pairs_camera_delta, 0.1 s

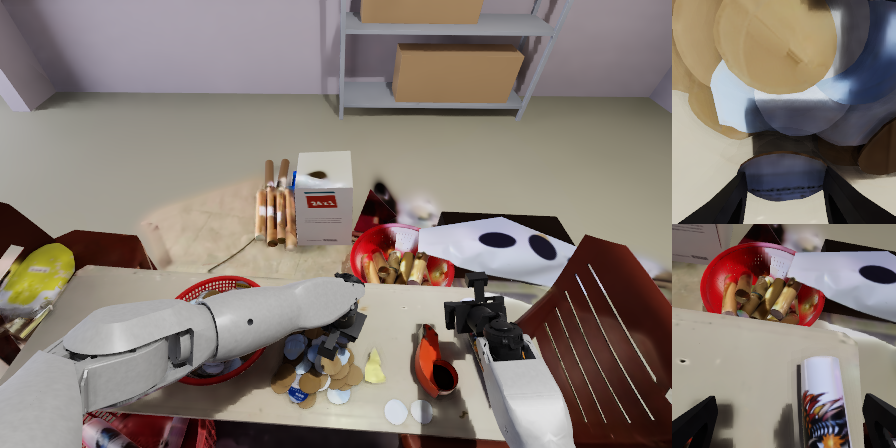R 326 200 833, 5 -13 99, 99 -11 -6, 89. L 15 295 887, -4 68 73, -91 -32 25, 46. Base. Camera 880, 1 -69 -73

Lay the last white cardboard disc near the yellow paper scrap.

R: position x=+0 y=+0 z=+0 | L: position x=+0 y=+0 z=-7 rotation rx=-0.2 ry=-0.2 rz=+0.2 grip=-6 | base forward=+0 left=+0 turn_left=+0.0
